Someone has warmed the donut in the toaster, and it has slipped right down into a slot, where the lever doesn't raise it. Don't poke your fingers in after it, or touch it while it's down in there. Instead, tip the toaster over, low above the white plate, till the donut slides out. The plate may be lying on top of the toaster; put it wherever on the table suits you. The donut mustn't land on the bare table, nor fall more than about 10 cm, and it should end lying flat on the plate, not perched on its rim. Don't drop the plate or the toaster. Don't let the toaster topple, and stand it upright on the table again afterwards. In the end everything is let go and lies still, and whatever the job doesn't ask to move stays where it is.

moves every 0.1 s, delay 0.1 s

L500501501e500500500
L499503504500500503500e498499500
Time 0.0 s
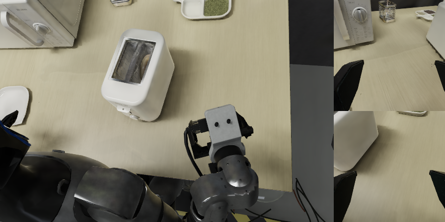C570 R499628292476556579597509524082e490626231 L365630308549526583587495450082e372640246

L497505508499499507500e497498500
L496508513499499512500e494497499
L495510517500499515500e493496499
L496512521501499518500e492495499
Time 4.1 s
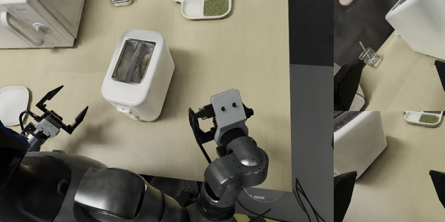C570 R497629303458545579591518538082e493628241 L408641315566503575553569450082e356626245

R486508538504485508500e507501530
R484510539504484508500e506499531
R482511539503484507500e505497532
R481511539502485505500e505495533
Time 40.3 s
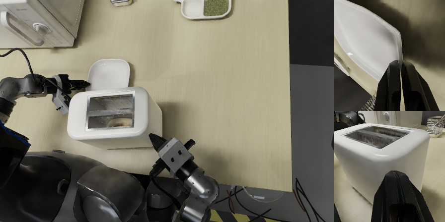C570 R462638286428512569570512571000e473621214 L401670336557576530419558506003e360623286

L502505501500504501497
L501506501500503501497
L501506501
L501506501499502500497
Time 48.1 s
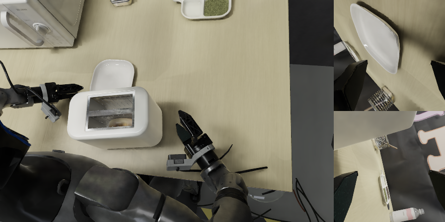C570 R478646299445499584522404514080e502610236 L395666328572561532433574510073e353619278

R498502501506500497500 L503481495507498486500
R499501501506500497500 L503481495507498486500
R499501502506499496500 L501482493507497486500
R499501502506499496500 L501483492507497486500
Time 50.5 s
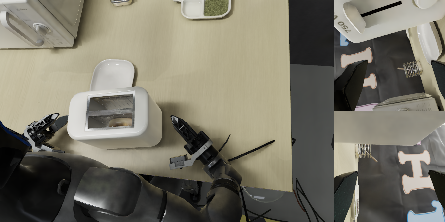C570 R475648300437483575504402481080e499620240 L394653304581500559483596523073e351619249

R499500501504499498500 L502493492503497494500
R499500501504499499500 L502494492503497494500
R499500501503499499500 L501494493503497494500
R499500501503500499500 L501495493503498495500
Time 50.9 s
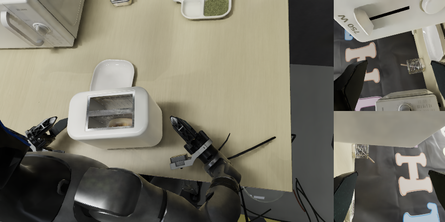C570 R475649300435481574502403477080e498621241 L394651302578494562488596525073e352620246

R499500501503500498500 L501496493502498496500
R499499501503500499500 L502497493501499496500
L502497493501499496500
L503496494502498495500
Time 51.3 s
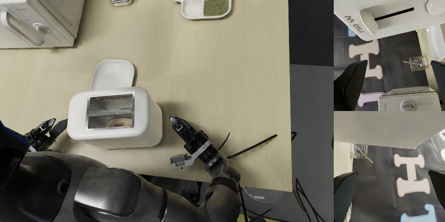C570 R475649300435481573501403475080e498621241 L394651301577491563490596526073e353620244

L503496493502497495500
L503496493502498495500
L502497493502498495500
Re497504497 L502497493502498495500
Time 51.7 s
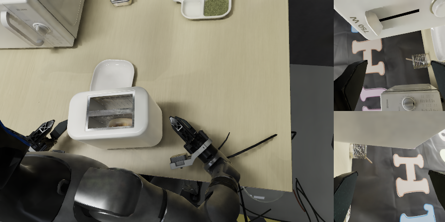C570 R475648300435480573501403475080e498622241 L394650300574486566493596529073e355621242

Re497504497 L502498493501497495500
L502498493501497496500
L502498493501497495500
L503497493501498495500
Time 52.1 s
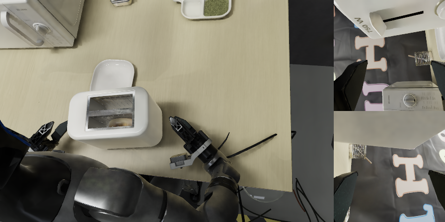C570 R474648300435480573501403474080e497622241 L395649299571482568496595530073e356622241

L503497494501499496500
L502498495
L502498496
L502499496
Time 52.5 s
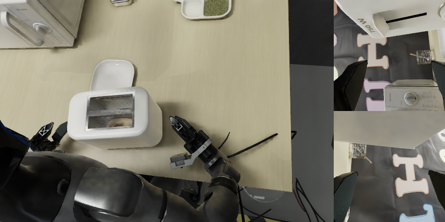C570 R475648300435480573501403474080e497622240 L395649298570480569497595531073e357623240

L502499496
L501499496
L501499497
L501499498
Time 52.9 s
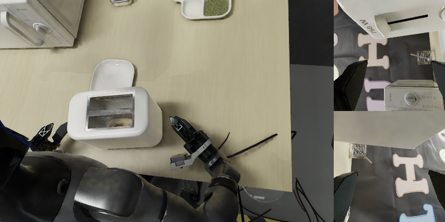C570 R475648300435480573501403474080e497623240 L395649298569479569498595531073e357623240

hold
hold
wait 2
R494500500500494498500 L506500499500505502500
R489500500500487496500 L512500499500509503500
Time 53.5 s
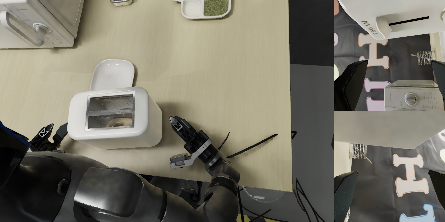C570 R474648300434480572501403474080e497622241 L396648297570479568499595531073e356623240

R489500499500488497500 L512500499500509503500
R488502498499487496500 L513500499499509503500
R487501498499485496500 L515500499499511504500
R489501498499488496500 L512500499500509503500
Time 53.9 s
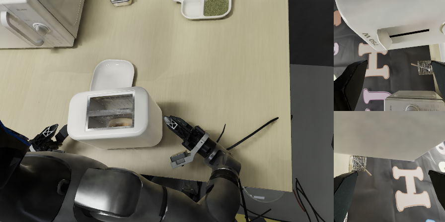C570 R469648301422483560500404473080e498622245 L400648297579482559498595531073e355622242

R489502497499488497500 L513500499500508503500
R487501498499487497500 L514500499500509503500
R490500499500490497500 L511499499500507502500
R491501497499495498500 L510500499500504501500
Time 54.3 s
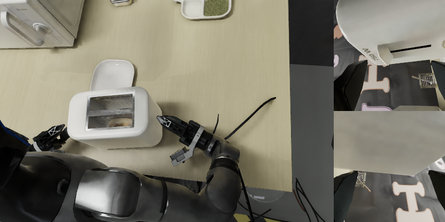C570 R465648300414487549500403474080e499622249 L405648296585485551498595531073e354623245

R489500498 L511500500
R487499498499498501500 L513499498499502500500
R488498497499497503500 L512499496499503499500
R488497496499497504500 L511498494499505498500
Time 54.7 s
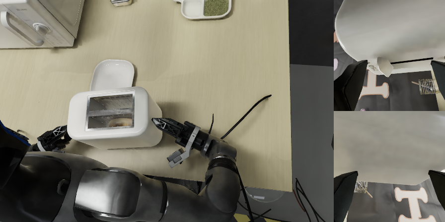C570 R463649299413488548500403476080e499622248 L408648296586485550499595531073e355623245

R485497495499495505500 L511497493498506497500
R485497495500495505500 L511497493498506497500
R484495495500494505500 L512496492498506496500
R483494496501493506500e500501506 L514495491499507495500
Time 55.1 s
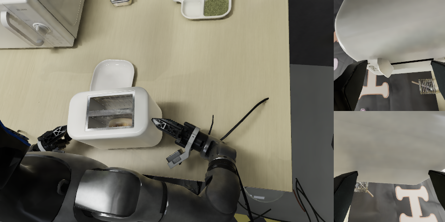C570 R463649299413488548500403477080e500621248 L408648296585485550499595530073e355623245

R484488497502494507500 L514489492500507494500
R484483498503495508500 L513484493501507494500
R485479498503495508500 L513479493501507494500
R484475498503494508500 L512476493501507494500
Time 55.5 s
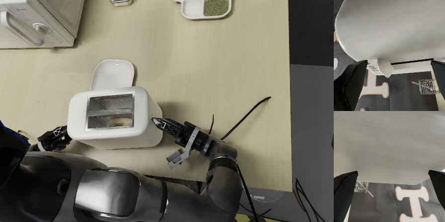C570 R463648299413488548500403477080e501620248 L408647296585485550499595530073e354622245

R485476497503494508500 L512477493501507494500
R485479497503495508500 L512479493501506494500
R485483497503495508500 L512483493501506495500
R484486497503494508500 L512485493501507495500
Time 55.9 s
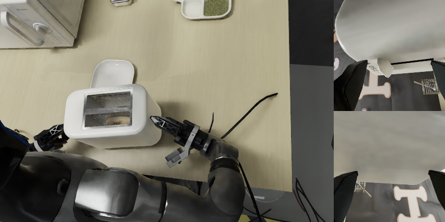C570 R463644299413488548500403477080e502617247 L408644296585485550499595530073e353620245

R485487497503494507500 L512488493501507495500
R485488496503494507500 L512489492501507494500
R485488496503494507500 L512489492500507494500
R485488496503494507500 L512489492500507495500
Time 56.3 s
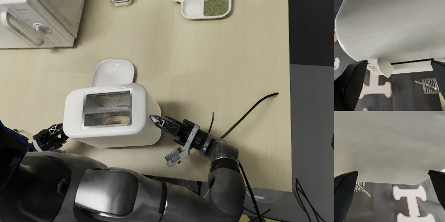C570 R463644300413488548500403476080e502617247 L408643296585485550499595531073e353620244

R485489496502494507500 L512489492500507495500
R485488496503494507500 L512489492501507494500
R485488497503494507500 L512490491501508494500
R485488497503494507500 L512490491501508495500
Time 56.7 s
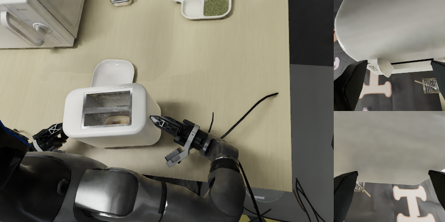C570 R463644300413488548500403476080e502617247 L408643296585484551499595531073e353620244

R485489496502494507500 L512490490500508495500
R485489496502494507500 L512490490500508495500
R484487498500494508500 L512489492498508495500
R484486501499494508500 L512487494497508494500
R483482506493493508500 L512483500491508494500
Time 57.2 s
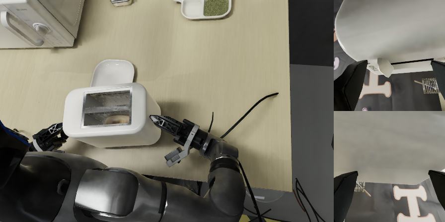C570 R463644300413489549500402478080e502616248 L408643297585486550499596529073e352619245

R482479510489492508500 L512480504487508494500
R481475514484491509500 L513476508483508494500
R479474516481490509500 L513474509481508493500
R478475512482490509500 L514475507481509493500
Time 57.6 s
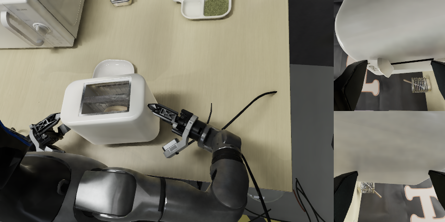C570 R462641307412499548500400496080e504614252 L407640303584495554500599511073e350615249

R478477508483490510500 L514477503482509493500
R478478504485490510500 L515478499485510493500
R476477504485489511500 L515478498485511492500
R473477503483488511500 L516478498483512492500
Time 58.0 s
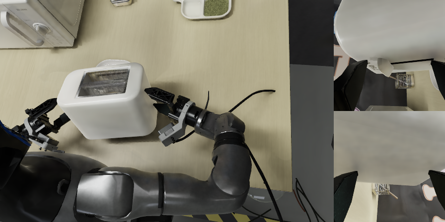C570 R461639312412509546499401517080e505611257 L406638309583505556501599490073e347610254

R474478498488489511500 L516479494488512492500
R472478495487487512500 L516479493487513491500
R469476496485486512500 L515478495485513491500
R470475494489486513500 L516477493489512491500
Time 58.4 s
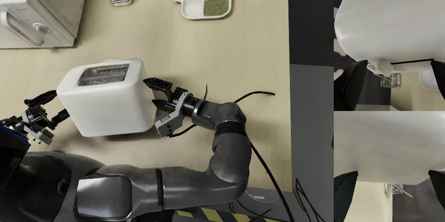C570 R459639317412518544498406534080e505608262 L404637313583515554502596471073e346605260

R469477492488486513500 L517478492488513490500
R466475494487485513500 L516476494487513490500
R466473493490485513500 L517474493490513490500
R465475491489485513500 L517475491488513489500
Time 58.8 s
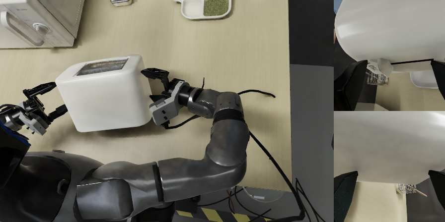C570 R458639321412526540496413549080e504605268 L403638316583523551503589455073e346601265

R463474492487484513500 L516474493487513489500
R463472493491485514500 L517471493490513488500
R461475490490485514500 L516472490490513488500
R458475492488485513500 L513472491488513487500
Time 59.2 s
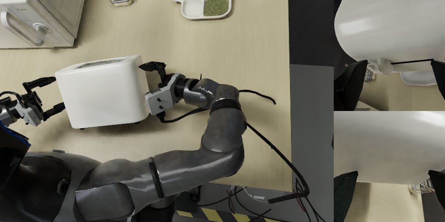C570 R457640322413534535496423564080e503603272 L401639318583531546504580440073e346599268

R459472492492485513500 L514470491493512487500
R457473490491485514500 L512471491493512487500
R454474490489486514500 L510472493491512488500
R456471492493487514500 L512469494495512488500
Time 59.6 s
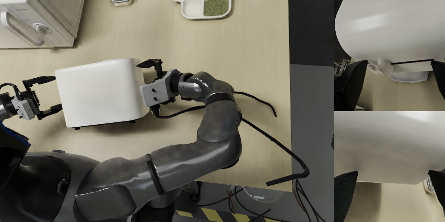C570 R453642324413541527494437577080e502601275 L398640320584538540505567426073e347598270

R456471491493487514500 L511470494496511488500
R456472492493487514500 L511471495496511488500
R455471494493487514500 L510471498497510488500
R456471494494487513500 L510472498497510488500
